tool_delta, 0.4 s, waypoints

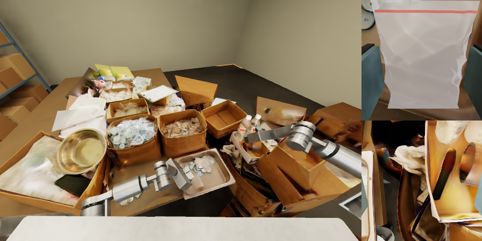R 408 541 465, -10 83 54, 99 1 17, 73. L 25 719 329, 41 88 24, 54 -2 -84, 53. Base. Camera 835, 0 65 76, 100 1 0

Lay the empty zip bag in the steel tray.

R500500500500500500499 L509507557494512515497 B500500500
